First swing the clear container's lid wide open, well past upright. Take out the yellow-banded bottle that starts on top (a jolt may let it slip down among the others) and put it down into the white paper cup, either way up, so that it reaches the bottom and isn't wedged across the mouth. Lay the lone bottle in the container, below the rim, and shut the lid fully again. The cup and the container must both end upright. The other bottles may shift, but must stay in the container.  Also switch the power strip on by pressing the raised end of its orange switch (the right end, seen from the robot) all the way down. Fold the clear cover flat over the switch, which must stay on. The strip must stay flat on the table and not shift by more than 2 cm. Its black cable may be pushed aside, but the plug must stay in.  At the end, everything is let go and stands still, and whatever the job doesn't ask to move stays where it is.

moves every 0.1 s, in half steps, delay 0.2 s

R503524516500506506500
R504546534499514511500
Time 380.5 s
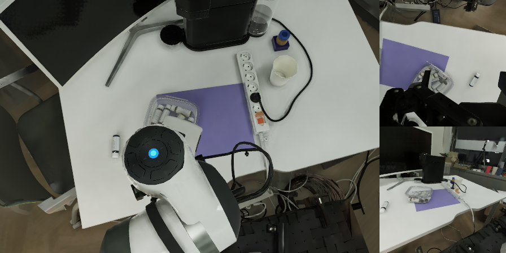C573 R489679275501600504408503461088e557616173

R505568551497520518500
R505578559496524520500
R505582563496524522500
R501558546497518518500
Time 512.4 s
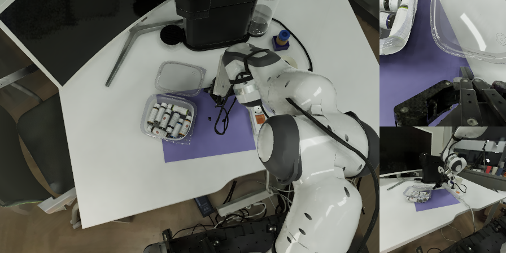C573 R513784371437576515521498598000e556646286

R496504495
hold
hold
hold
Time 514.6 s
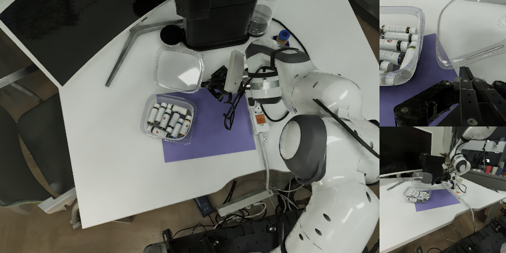C573 R508773372418554518522502598000e566647284

R493504498
R497506497
R499506496
R499506498
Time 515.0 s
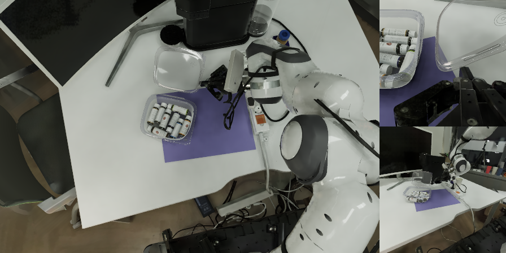C573 R507772372417553518522501598000e566647284

hold
hold
hold
hold
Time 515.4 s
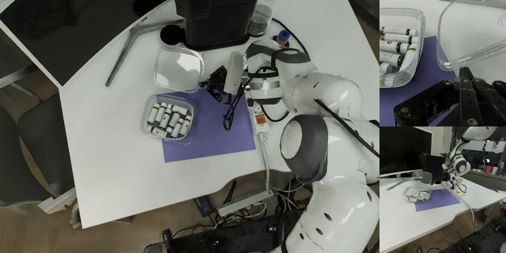C573 R507773372417553518521500598000e566647284

R497482505501500502500
R492466509502500506500
R489444503502500506500
R488426493
R487416472
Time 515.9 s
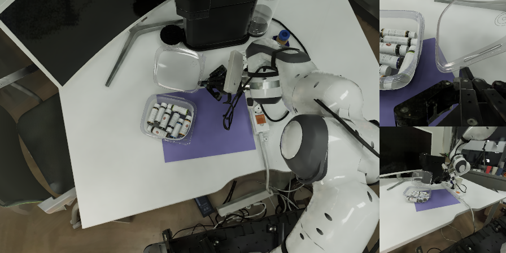C573 R506771373417552518522500598000e566647284

R487412450
R486420421
R486432400493500498500
R487452387494500493500
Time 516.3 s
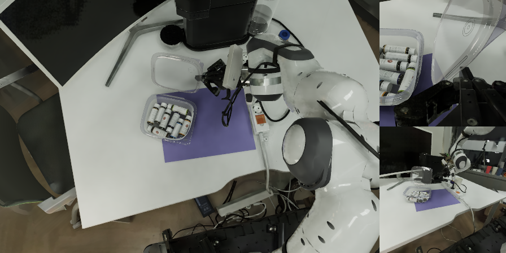C573 R504762373415549520522498598000e566641281

R489470380495498491500
R488488378495498483500
R489500382493500477500
R479510396491500463500
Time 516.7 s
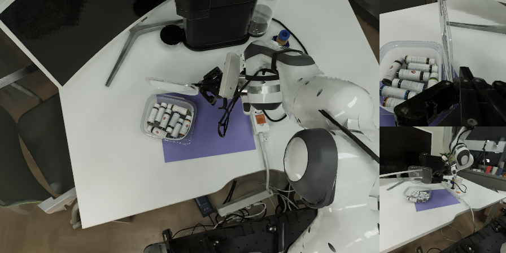C573 R500755361415550519521500598000e563632274

R470514409489500451500
R462514422489500443500
R456510430488502439500
R457510434488502439500
